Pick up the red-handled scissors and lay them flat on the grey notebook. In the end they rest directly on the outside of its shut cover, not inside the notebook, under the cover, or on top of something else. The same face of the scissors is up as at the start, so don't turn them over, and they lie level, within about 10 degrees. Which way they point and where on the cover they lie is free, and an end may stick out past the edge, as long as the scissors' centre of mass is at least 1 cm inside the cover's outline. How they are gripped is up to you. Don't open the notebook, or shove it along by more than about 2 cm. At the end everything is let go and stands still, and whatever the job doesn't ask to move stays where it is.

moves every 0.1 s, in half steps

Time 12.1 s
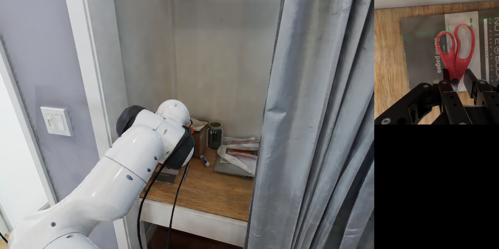C526 R472688498482598506536501593025e476579383

R515544534
R517542523
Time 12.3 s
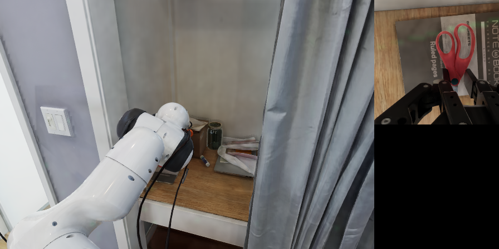C526 R472689500481598506536501593025e476582384

R519542517
R519542515499502494490
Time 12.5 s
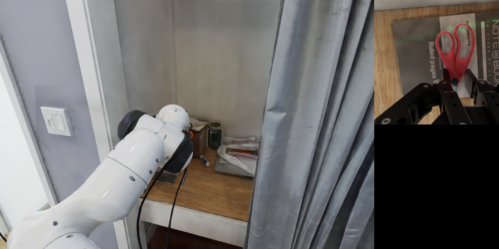C526 R472691500481598506536501593025e476583384

R520536513500502493490
R519536512500502493490
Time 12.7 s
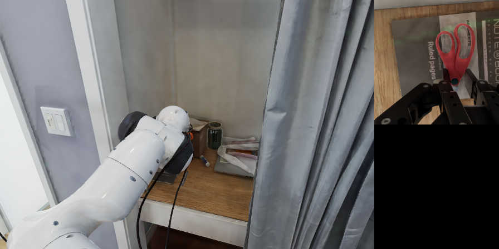C526 R472692500481598506536502593025e476584385

R519538512500502493490
R519538512500502493490
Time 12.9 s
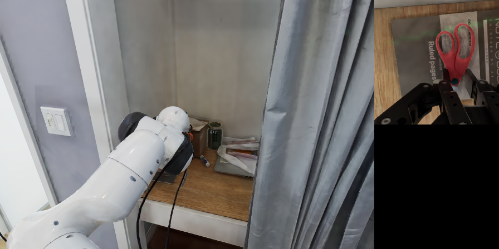C526 R472693500481598505536502593025e476585385

R518534513502502494490
R519530515502502494490
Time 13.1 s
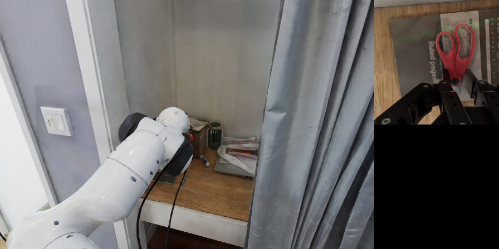C526 R472694500481598505536502593025e476585385

R519526515502502494490
R519522515502502494490
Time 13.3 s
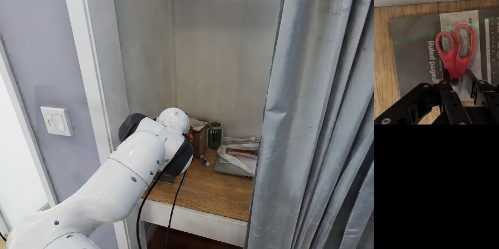C526 R472694500481598505536502593025e476586385

R518522513502500494490
R518522513502500494490
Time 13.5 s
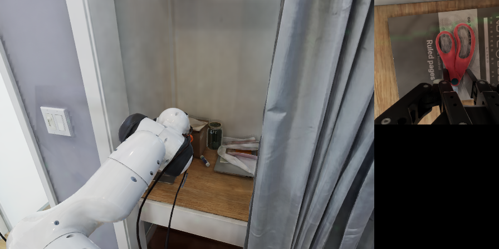C526 R473695500482598505536502593025e476586385

R514522511502502494490
R508516509
